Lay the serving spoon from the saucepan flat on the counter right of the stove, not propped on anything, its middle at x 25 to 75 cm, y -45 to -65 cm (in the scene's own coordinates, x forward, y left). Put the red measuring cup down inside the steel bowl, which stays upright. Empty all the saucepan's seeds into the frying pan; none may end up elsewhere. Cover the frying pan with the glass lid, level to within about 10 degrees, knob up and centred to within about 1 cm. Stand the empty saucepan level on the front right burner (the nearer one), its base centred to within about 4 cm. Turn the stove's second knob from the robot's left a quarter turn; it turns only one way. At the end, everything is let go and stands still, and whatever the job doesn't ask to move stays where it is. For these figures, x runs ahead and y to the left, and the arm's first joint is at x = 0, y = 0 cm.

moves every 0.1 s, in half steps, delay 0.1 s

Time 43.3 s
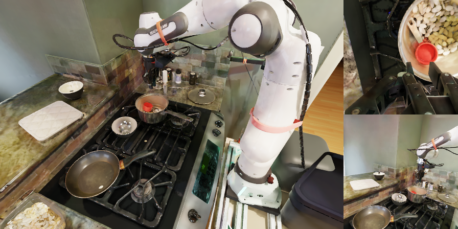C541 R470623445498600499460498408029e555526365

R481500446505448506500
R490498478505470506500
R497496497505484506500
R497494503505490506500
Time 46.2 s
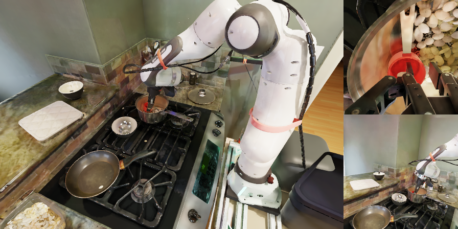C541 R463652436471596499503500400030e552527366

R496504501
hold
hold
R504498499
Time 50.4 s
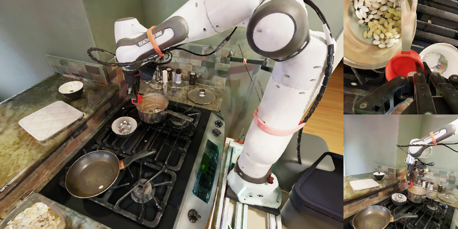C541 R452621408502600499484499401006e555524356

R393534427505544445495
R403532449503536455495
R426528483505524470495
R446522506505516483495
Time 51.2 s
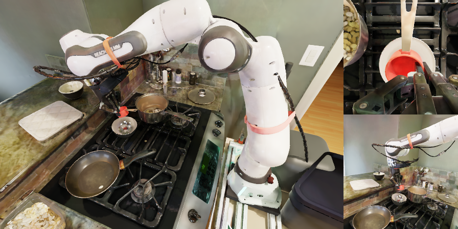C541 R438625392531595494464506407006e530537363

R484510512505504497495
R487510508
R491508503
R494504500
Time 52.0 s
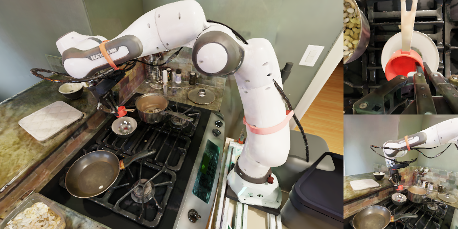C541 R435626394532594496461509408006e527540364

R506498500
R506498500
R505498497
R505498497
R505498497
R505498497
R505498497
R505500497
R505500497
R504502499
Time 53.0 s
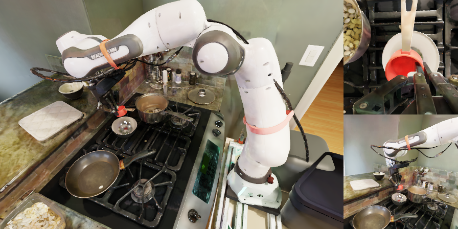C541 R435626394532595496461509408006e527540364

R503502499
hold
hold
R496500501
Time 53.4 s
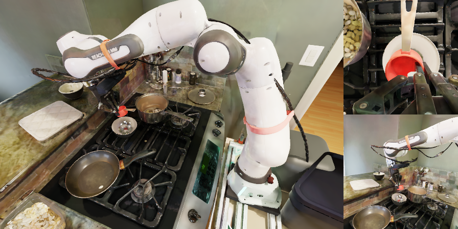C541 R436626394533594496461510408006e528540364

R496500501
R496500501
R494528500
R490556497
R489596496
R487628494
R487632496
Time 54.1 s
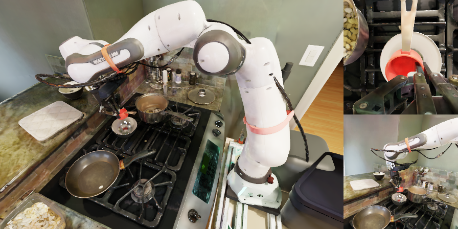C541 R436632394532595496462509408006e527540364

R488624498
R487596500
R487572502
R487542502
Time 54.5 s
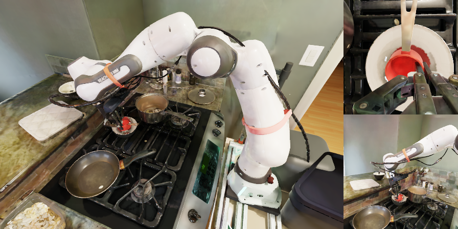C541 R437649393533594495463508408006e524543366

R487524502
R487514502
R485510502
R487510502
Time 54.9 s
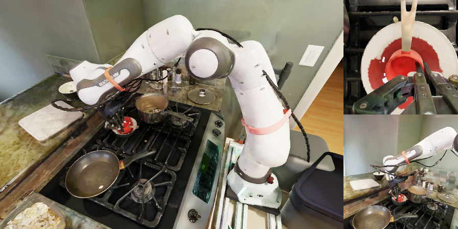C541 R437652393533594494463508408006e523544366

R489510503
R491510503
R492508504
R492504504
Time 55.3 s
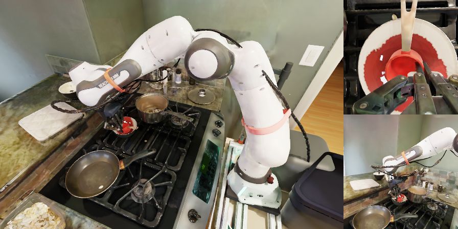C541 R436652393532595495462509408006e523545366

R494500505
R495498503
hold
hold
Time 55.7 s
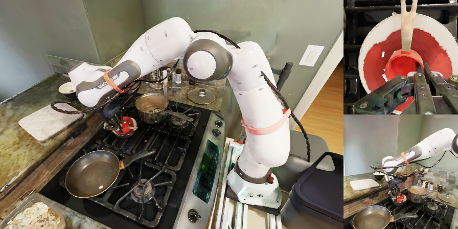C541 R435653393532595496461509408006e522546366

hold
R504498499
R504498499
R504498499
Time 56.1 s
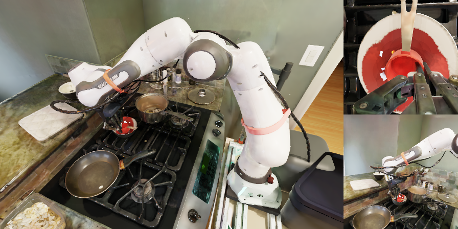C541 R434653393532595496461509408006e522546366

R504498499
R504498499
R504498499
R504498499
R504498499
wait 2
R500498500500500500514
R500498500500500500511
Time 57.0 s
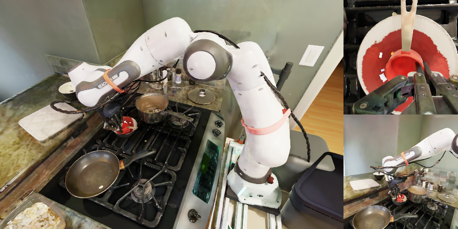C541 R435653393532595496461509408006e522546366

R500498500500500500511
hold
hold
hold
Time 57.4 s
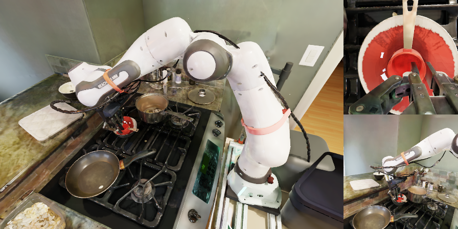C541 R435653393533594496461509408017e522546366

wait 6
R496478501
R489456501
R487416500503498505500
R487384500508498509500
R508362507512498516500
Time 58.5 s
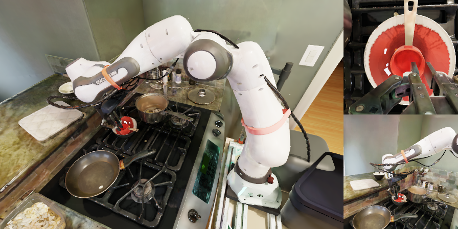C541 R433647394532595496461510409017e523544366

R531352514516496522500
R580382533519496525512
R623420551521496525512
R648458563519496527519
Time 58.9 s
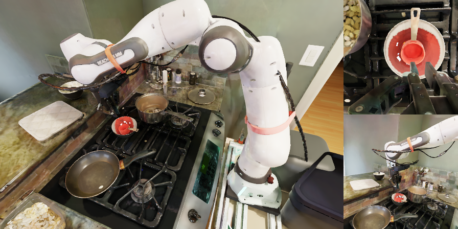C541 R433628396524597502460512409018e530537362

R661482567519496527510
R643494553516496522512
R619498535513494519505
R578500512508494513500
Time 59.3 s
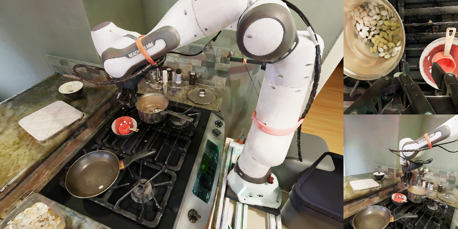C541 R451621408514598511459516410037e550525356

R544504499505494510500
R520506496504494508500
R507508498504496508500
R502508501502496507500
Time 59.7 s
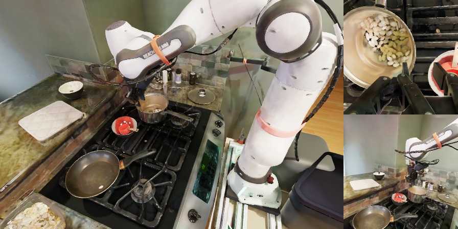C541 R460621409510598514459517411041e559522352

R502506501502496507500
R504504501503496505500
R506500502
R506496502
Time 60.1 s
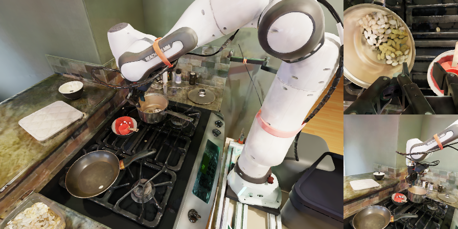C541 R460622409508599515460517410041e560522351

R503496503
hold
hold
R496502501
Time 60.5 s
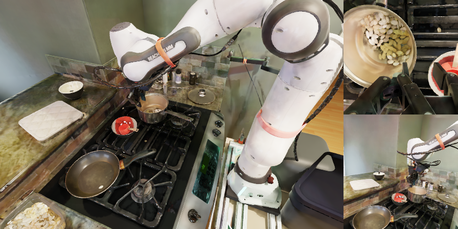C541 R461621409507598516460517410041e562521350

R496502501
R496502501
R496502501
R496502501
R496502501
R496502501
R496502501
R496502501
R496502501
R496502501
R496500501
R496500501
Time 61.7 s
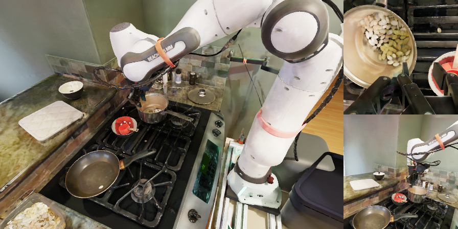C541 R461622409507598516460517410041e562521350

hold
hold
hold
hold
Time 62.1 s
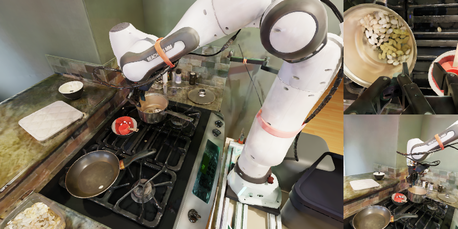C541 R461621409507599516460517410041e561521351

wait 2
R502520501508500496500
R502542501515500492500
R503572503519502491500
R506596502522502490500
R509596505514502494500
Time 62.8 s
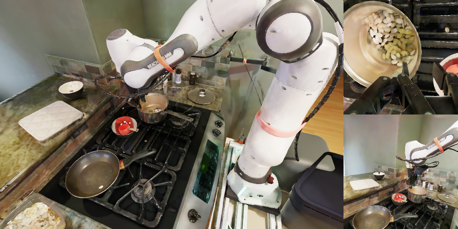C541 R460625411510597522462524411041e559522351

R512588508508502496500
R513570512
R514558515
R515536513
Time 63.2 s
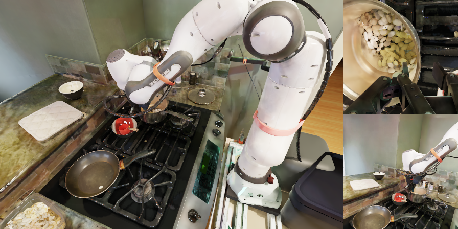C541 R461639412513595527463530412041e553524355

R514520509
R511508504
R510500501
R510500501
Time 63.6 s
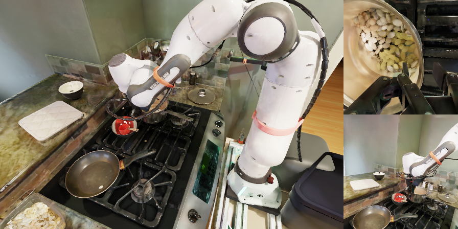C541 R461643413514595527463530412041e551525356

R512500502
R512500502
R511496499
R507494498
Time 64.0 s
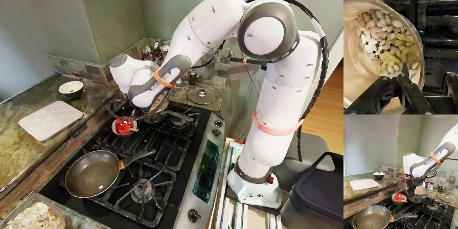C541 R462644414513595527462530413041e552525356

R505492497
R503494499
hold
hold
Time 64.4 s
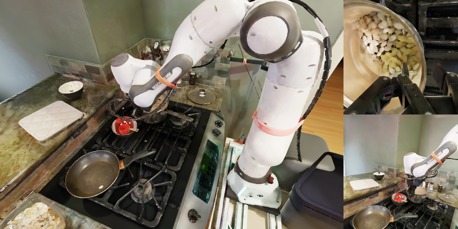C541 R463643413513595528462531413041e553524356

hold
hold
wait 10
R496502499500500500460
R496502499500500500460
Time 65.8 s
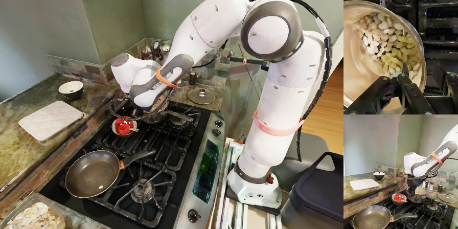C541 R463643413513595528462531413040e553524355

R496502499500500500462
R496502499500500500471
R496500499500500500481
R496500499500500500489
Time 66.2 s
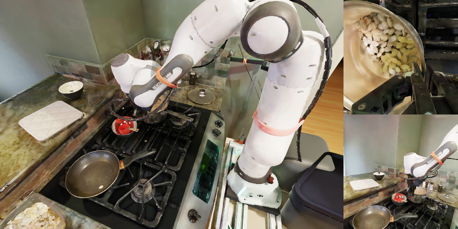C541 R463643413513595528462531413011e553524355

R497498501502500501494
R497494501502502501494
R497494501502502501494
R497494501
R497494501
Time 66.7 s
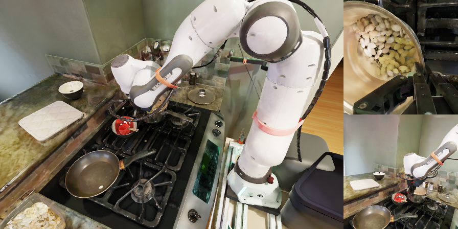C541 R463643413513595528462531413006e552524356

R497494501
R497494501
R497468501
R499442502
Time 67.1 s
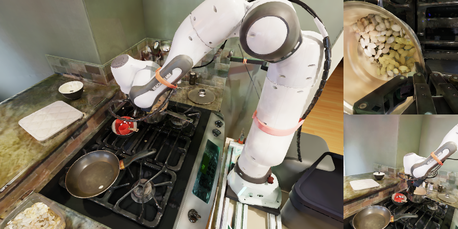C541 R463643413513595528461531413006e553524356

R499390502497498501494
R507346498493498502494
R501316477486498504494
R491302455482498505494
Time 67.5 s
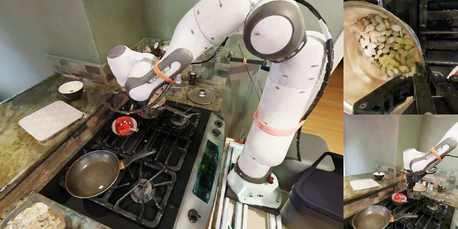C541 R460636414512595528460530414006e554524355

R463338417474498509494
R434378383467498511494
R411422361463496512494
R397448353461496511494
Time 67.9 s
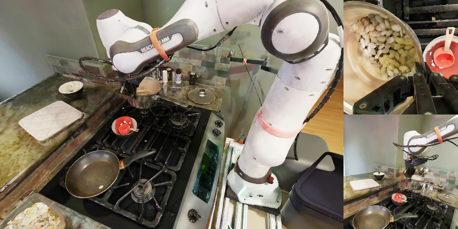C541 R454611407506598519457520412006e561522350

R393462354459498512494
R390466355459500512494
R395468352458502514494
R401468348456502514494
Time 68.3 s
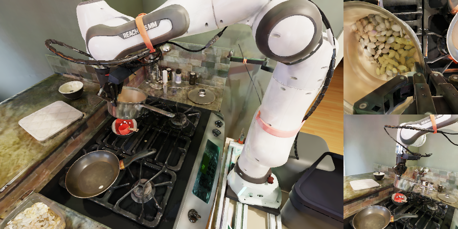C541 R437604382497600499457498410006e555523350

R409470340455502515494
R415470335455502517494
R421474331454502519494
R424476328454502521494
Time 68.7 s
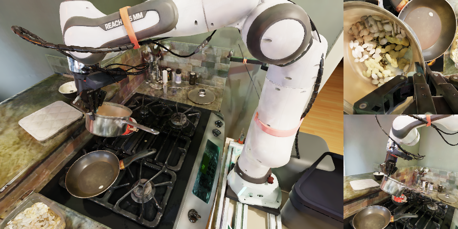C541 R425602358489597479457476413006e550524350

R428478327453502523494
R432480326453504523494
R436482329453504523494
R441486333455502524494
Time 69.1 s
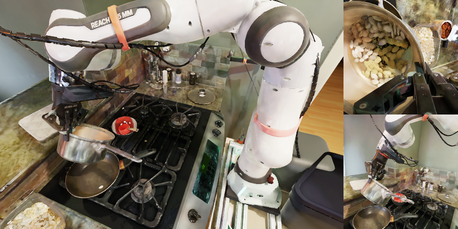C541 R415600335481590460460456419006e547525349

R453488362462502522494
R460488391467502519494
R475488440479502514494
R485486474486504510494
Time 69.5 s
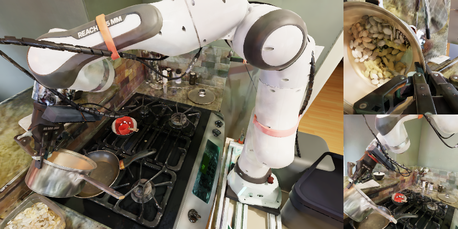C541 R408600309474578443465438430006e544527347

R490484497491504508494
R493482502492504506494
R495482503492502506494
R495484503494502506494
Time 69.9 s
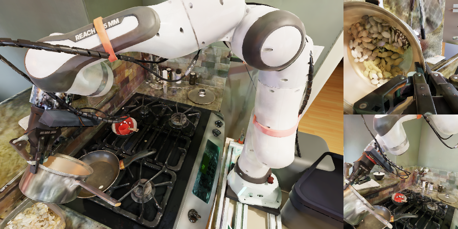C541 R407600307472577442465436432006e543527347

R496486505494502505494
R501490504
R503492503
R506494502
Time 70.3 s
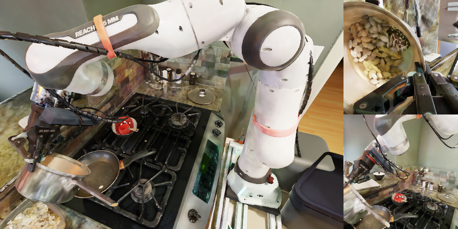C541 R405599308470574440466433434006e543527347

R506496500
R507496498
R507498498
R504500499
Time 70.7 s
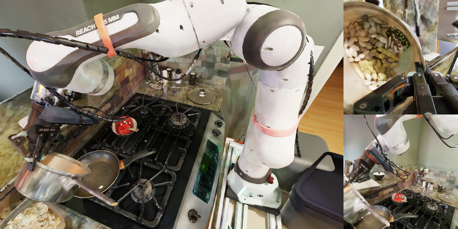C541 R406598308470574440466433434006e543527347

R504502499
hold
hold
hold
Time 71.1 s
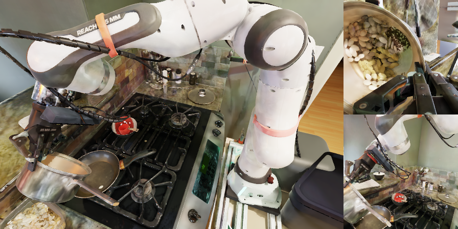C541 R406598308470574440466433434006e544527347

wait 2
R503502509487500507494
R510504522475500513494
R516508536462500520494
R523514549457500524494
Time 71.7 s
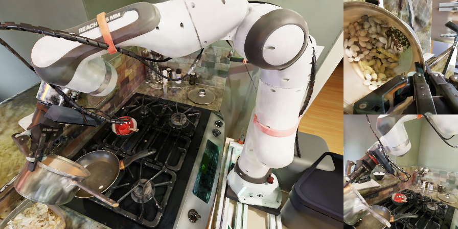C541 R406598307468570436468428438006e544527347

R527518548457500524494
R531518543457498522494
R531516535460496521494
R530514530460496521494
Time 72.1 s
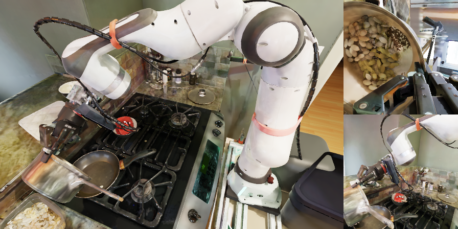C541 R409601316459547422477412459006e546526350

R527512527462496520494
R523512528462496520494
R519512527463494518494
R514510528464494516494
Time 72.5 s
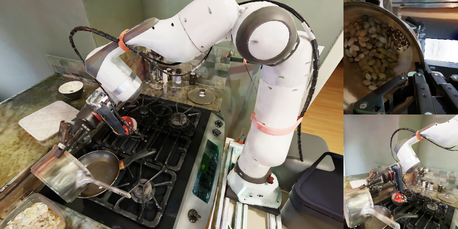C541 R413604322454529416487404474006e546527354

R514508529466494517494
R514508529466494517494
R516506530464494516494
R516506530464496516494
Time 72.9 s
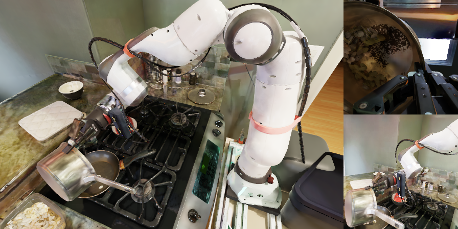C541 R416606326453516413493401486006e543528358

R517506533464496516494
R519506533464496516494
R519506533464494516494
R519506533462494515494
